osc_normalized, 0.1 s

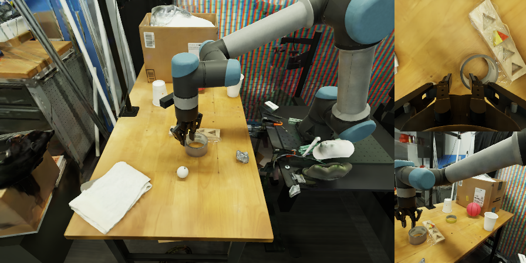R 590 243 86, 0 0 -100, -64 -76 0, 34. Camera 530 811 627, 4 -75 -66, -100 -4 0

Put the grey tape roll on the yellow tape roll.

[0.000, 0.000, 0.000, 0.000, 0.000, 0.000, 0.20]
